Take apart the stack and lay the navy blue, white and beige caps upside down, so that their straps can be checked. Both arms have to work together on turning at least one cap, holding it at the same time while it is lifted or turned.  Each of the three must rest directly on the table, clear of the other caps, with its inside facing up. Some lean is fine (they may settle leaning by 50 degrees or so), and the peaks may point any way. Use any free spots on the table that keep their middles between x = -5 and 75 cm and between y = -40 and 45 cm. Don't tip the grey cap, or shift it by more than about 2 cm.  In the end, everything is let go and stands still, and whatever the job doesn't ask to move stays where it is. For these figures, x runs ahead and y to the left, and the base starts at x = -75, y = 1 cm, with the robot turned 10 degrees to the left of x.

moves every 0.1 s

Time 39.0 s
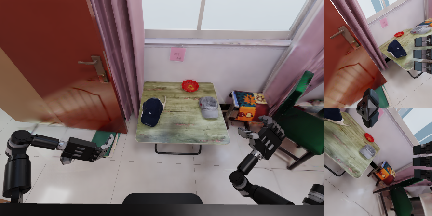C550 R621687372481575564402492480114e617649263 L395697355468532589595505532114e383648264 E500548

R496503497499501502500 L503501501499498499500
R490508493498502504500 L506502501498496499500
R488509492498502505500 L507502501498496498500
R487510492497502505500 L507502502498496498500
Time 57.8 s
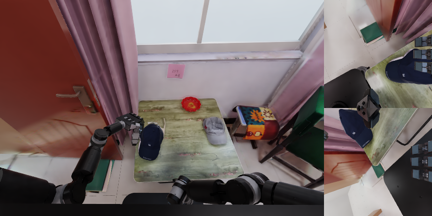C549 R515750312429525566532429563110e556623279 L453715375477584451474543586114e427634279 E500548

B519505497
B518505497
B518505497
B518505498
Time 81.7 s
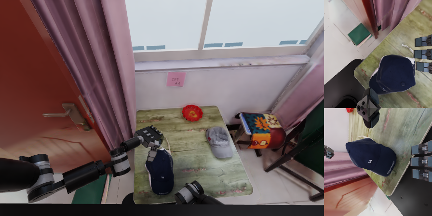C549 R532751306452526584550430551110e564633252 L482719351467584457491543590114e402640283 E500548

R498499499 L503498502500502500500
R498500500 L503499502500502500500
R499500500 L503499501e495494513
R499499500501501500500 L502498501500502500500e494494514
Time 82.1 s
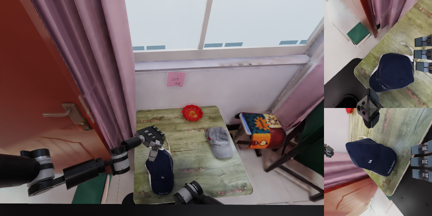C549 R532751306453526584551430550110e564632253 L484719351467584457494543590114e401638287 E500548

R499500499 L500499503501503501500
R498500499500501501500 L502499502
L503499501500502500500
L502499501e495493514
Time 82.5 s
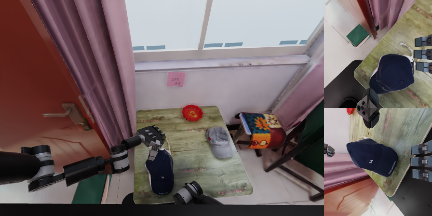C549 R531751307453525585551430549110e564632253 L484719351466584458496543590114e400637290 E500548

R499500500500501500500 L502498502500502500500e495492515
R498500499 L500498504502503501500
R498499500500501500500 L502499502
R499499500 L503499501500501500500e499493511
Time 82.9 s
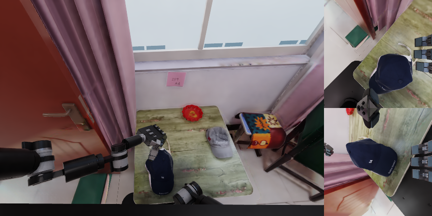C549 R531751306454525585552430549110e564632253 L485719352465584459498543590114e400635293 E500548

Le498493511
L499499502
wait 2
B500505504
B500510507
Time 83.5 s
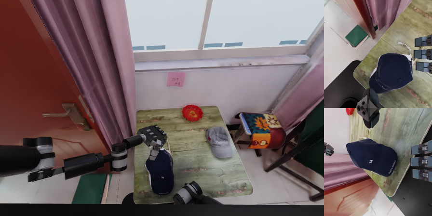C549 R531751306454525585552430549110e563632253 L485719352464584459498543590114e399634295 E500548

B500514510
B500517511
B501518513
B501518513
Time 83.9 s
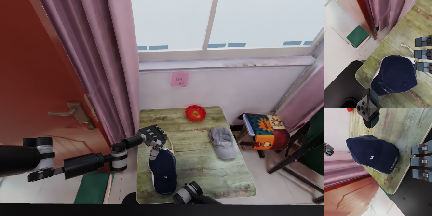C549 R529753302456525586553430548110e561634248 L484720348464584460500543590114e398636293 E500548

B501518513
B501518514
B501518514
B501518514
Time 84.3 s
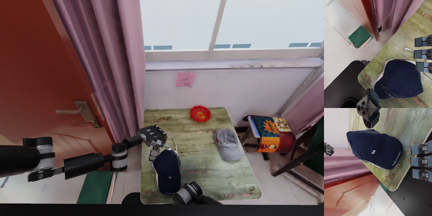C549 R530751305455525586552430548110e563632252 L485718352464584460499543590114e398633296 E500548

B501518514
B501518513
B501514510
B501509506
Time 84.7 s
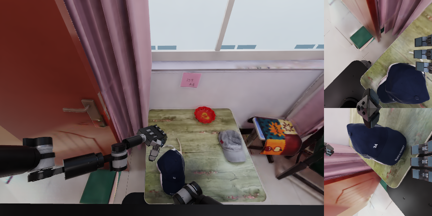C549 R529751302456525586553430548110e562632249 L484719349463584460500543590114e398634294 E500548

hold
hold
hold
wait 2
Re511509499
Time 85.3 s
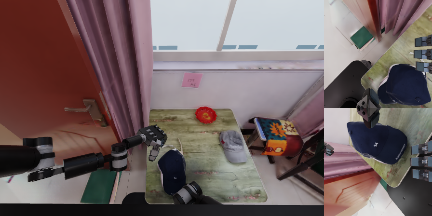C549 R528750304455525586553430548110e561632250 L484718351463584460500543590114e397633295 E500548

Re520515500
Re513512498
R504501500e506510496
R509502502499502498500e506512494
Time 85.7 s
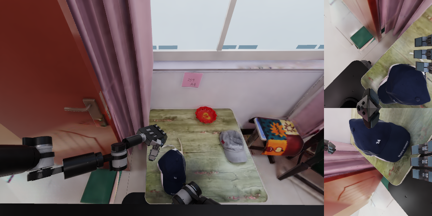C549 R526749304455524586553430548110e565635249 L484717351464584460500543590114e396633296 E500548

R507504501e507513496
R505501500e507513492
R503500499e505511492
R501498499e504510491 L500498500
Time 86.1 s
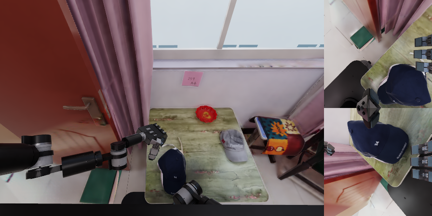C549 R529747306455525586553430548110e567636249 L485715353464584460499543590114e396633299 E500548

Re503509492
R500496501e503510491 L500497499
R500498500e502509492 L500498500
R500497499e502509491 L500497500
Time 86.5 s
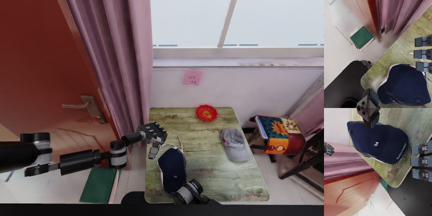C549 R527743306455525586553430548110e566634247 L483710352464584460499543590114e393630299 E500548

R500498499e502509492
R500496500e502509492 L500497499
R500498500e502507493 L500498499
R500496500e502507493 L500497500
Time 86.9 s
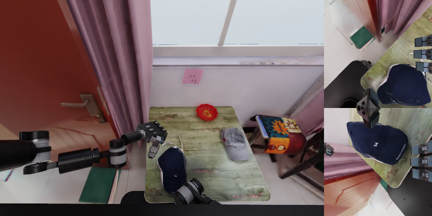C549 R531739305456525586553430548110e570633244 L486706351464584460499543590114e395628300 E500548

R500497500e501506494 L500498500
R500497500e501506494 L500497499e494493517
R500498500e502507494 L499497500e493492520
Re501506495 L498498502
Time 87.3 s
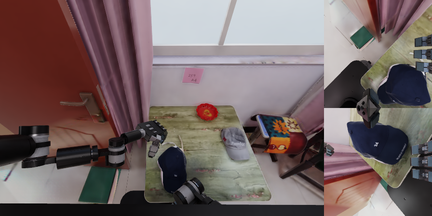C548 R531737307457525587553430547110e569633245 L486704354463584461500542591114e393625307 E500548

R500497500e501505495
R500497500e501506495
Re501505496 Le496490517
Re501504496 Le497488518
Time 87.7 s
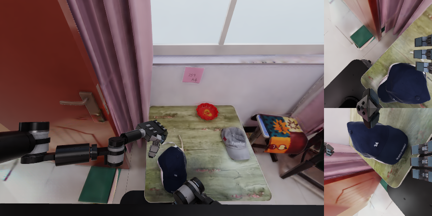C549 R529737307456525586553430548110e568634245 L485705352465584459499544590114e391624309 E500548

Re501505496 L499498502
hold
hold
hold
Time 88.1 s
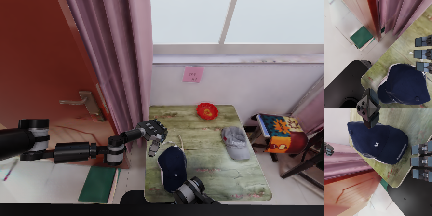C549 R529736307456525586553430548110e568634244 L484703353464584460499543590114e390622310 E500548

hold
hold
hold
hold
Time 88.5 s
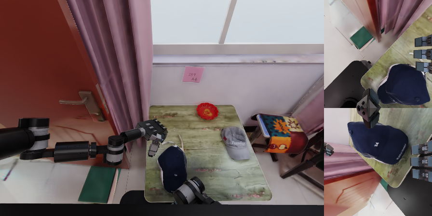C549 R529735307456525586553430548110e569634244 L484703353464584460499543591114e390622311 E500548

hold
hold
R499504500502501500496 L500506502
R498507500 L501512504
R498507500503500500500 L502513504
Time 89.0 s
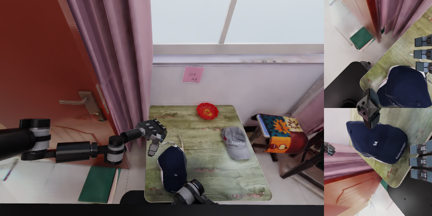C549 R528737306456524587553429546105e568634244 L484706355463584460499542591114e392622311 E500548

R499507499503501499500e490493496 L502514503e508500500
R498507499503501499500e486491498 L502513504e509500501
R496506500 L501513504
R497507500502500500500 L502513504
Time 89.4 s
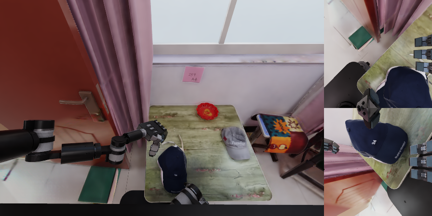C549 R527740306457521588553427543105e565632243 L485711357464584460499542591114e395623310 E500548

R499505500503500500500 L502511503
R499505500503501499500 L502511502
R498506501e493496503 L502512502
R497507501502500500500e493496503 L502513502e511503496
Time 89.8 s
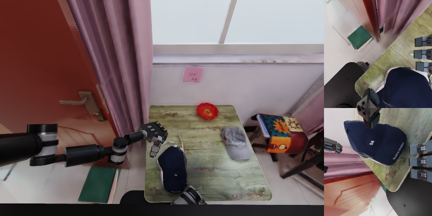C549 R527743306459518589552425540105e564632244 L485716358464584460499543590114e399626307 E500548

R497507500503500500500 L502514503e513503494
R498506500503500500500 L502514504
R498506500503501499500 L503513503
R498507501503501499500 L502514502
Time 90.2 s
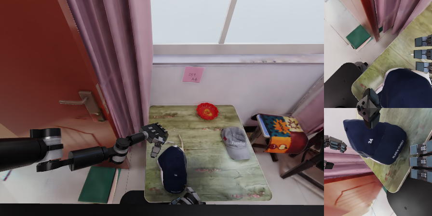C549 R526746305460515590553423536105e563631246 L486722360464584460499542591114e406628302 E500548

R498505501 L501510501
R499502502 L502511498
R499501504 L503514498
R499500505 L503516495
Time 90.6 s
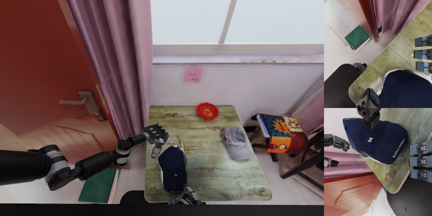C549 R525746306460514590553423535105e563631248 L486727361462584462499541591114e416632292 E500548

R499500504 L504516493e538497482
R499500504 L506514493498499498500e533490495
R499500504 L507512495498498497500
R499500504 L506512496
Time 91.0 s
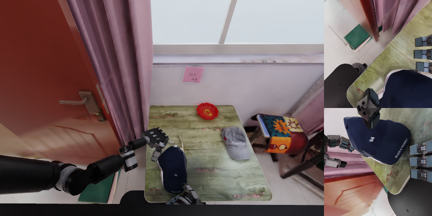C549 R524746308459514590552422535105e562631249 L487734358462584461500542591114e430629289 E500548

R500501503 L506508498
R500500505 L505503499
R498499507 L503500500
R498496505
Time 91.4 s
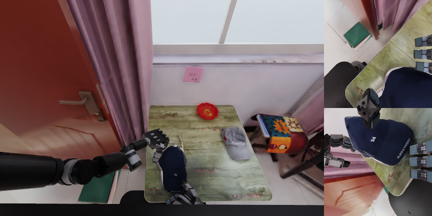C549 R524746310459513590552422535105e562631251 L488735358463584460499543590114e434624293 E500548

R499493503
R500492502
R500493501
R500494501
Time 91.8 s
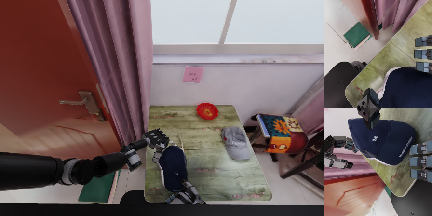C549 R524742312460513590552422535105e562631249 L488735358463584460499543591114e434624293 E500548

R500494501
R500495501
R500496501
R499497501
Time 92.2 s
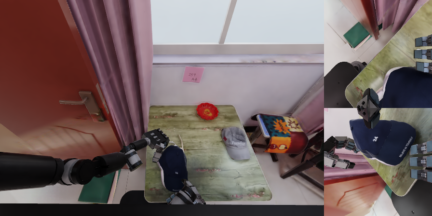C549 R524741312460514590552422535105e562631247 L488735358463584460499542591114e434624293 E500548

R499497501
R500497502
R500497502
R500497501
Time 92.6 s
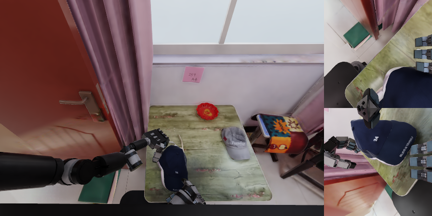C549 R524739312460514590552422535105e562630247 L488735358463584460499542591114e434624293 E500548

R499497501
R499498502
R500498502
R500498501
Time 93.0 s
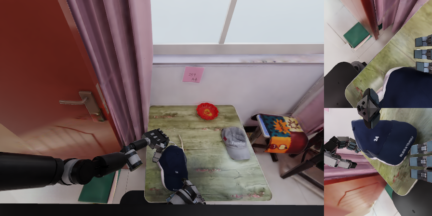C549 R524738312460514590552422536105e561630246 L488735358463584460499542591114e434624293 E500548

R500498501
R500498501
R500498501
R499498501
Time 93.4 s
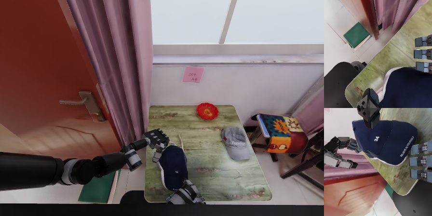C549 R524738312460514590552422536105e561630246 L488735358463584460499542591114e434624293 E500548

R499498501
R500498501
R500498502
hold
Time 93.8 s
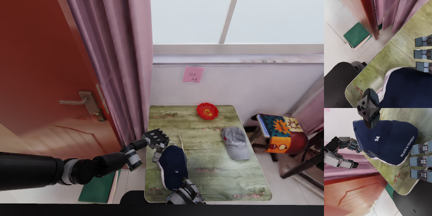C549 R524737313460514590552422536105e561630245 L488735358463584460499542591114e434624293 E500548

hold
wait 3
R500501502
R499501503
R499501503
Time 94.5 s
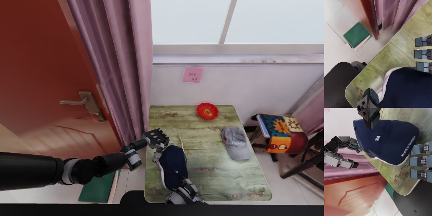C549 R523737313460514590552422536105e561630246 L488735359463584460499542591114e434624293 E500548

R499501502
R500501502
R500501502
R499500503
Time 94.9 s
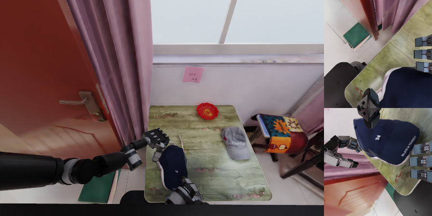C549 R523737314460514590552423536105e561630247 L488735359463584461499542591114e434624294 E500548

R499500503
R499500502
R499500502
R500500502
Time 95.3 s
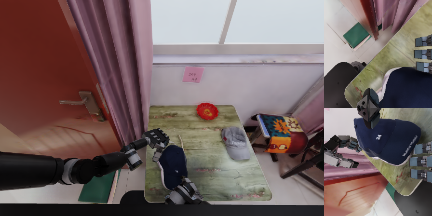C549 R522737315459514590552423536105e560630248 L488735359463584461499542591114e434624294 E500548

R500499503
R499499503
R499499503
hold
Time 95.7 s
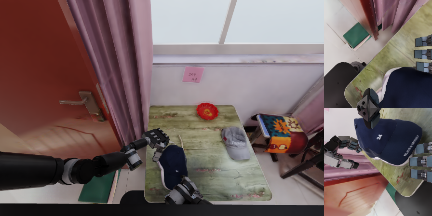C549 R522736316460515590552423536105e560630249 L488735359463584461499542591114e434624294 E500548

hold
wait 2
R501502499502501501494
R501503497503502501494
R501503497503502501500
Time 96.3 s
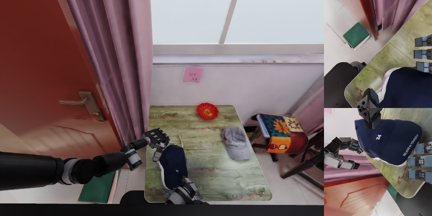C549 R522737315462511592554422532098e561630247 L488735359464584461499542591114e434624294 E500548

R502503497503502501500
R502503497
R501503498502501501495
R501502499503502501495
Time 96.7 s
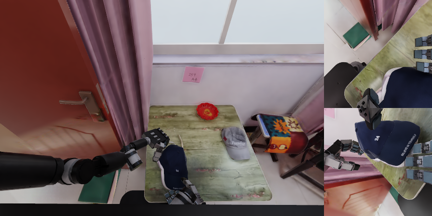C549 R523738314464508593556422528092e562631245 L488735359463584461500542591114e434624294 E500548

R500502498
R500502498502501501500
R501503498503502501500
R501503498
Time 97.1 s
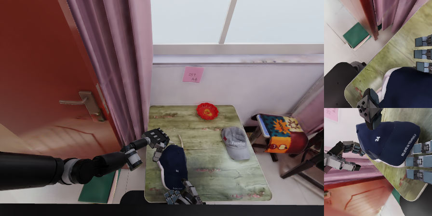C549 R523739314466504594558422524092e563631244 L488735359464585461499542591114e434624294 E500548

R501502499502501501500
R501502499502502501500
R501503499502502501500
R501503499502502501500
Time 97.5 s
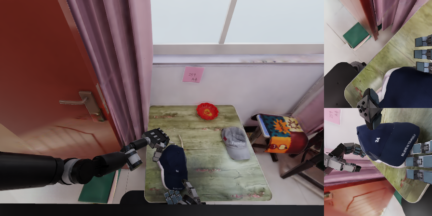C549 R524740313469500595559422520092e563631244 L488735359464585461500542591114e434624294 E500548

R500502500502502500494
R499502501502502500494
hold
hold
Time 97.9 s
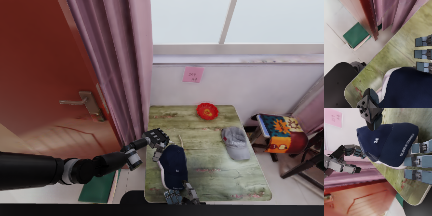C549 R524740313472499596560422517085e564631244 L488735359464585461500542591114e434624294 E500548

hold
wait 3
R501501501498502503500
R502501503497503505500
R503501502498503503500
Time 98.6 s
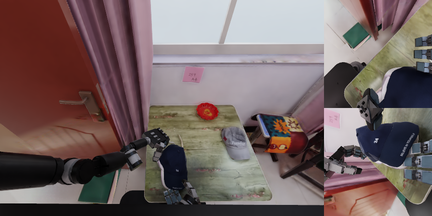C549 R523740314473499596563424518085e564632244 L488735359463585461500542591114e434624294 E500548

R503501501498502503500
R502500502497502504500
R503500502497502504500
R503501501498501504500
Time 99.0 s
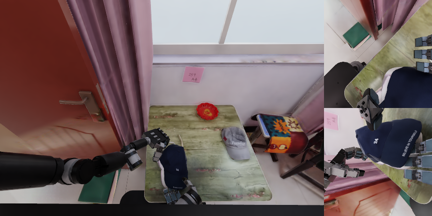C549 R524739317474500597567428518085e564632244 L488735359464585461499542591114e434624294 E500548

R503501501498501504500
R503502500497501504500
R503501500497501504500e495496499
R503501501498501504500e494495499
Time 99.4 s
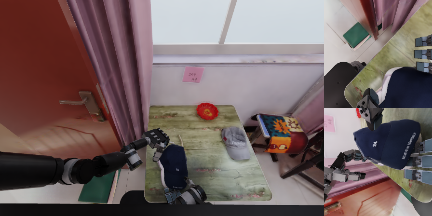C549 R526740318475502597572433520085e565631243 L488735359464585461499542591114e434624294 E500548

hold
R501500500498500501500
R500499501498499502500
R501500501498499502500
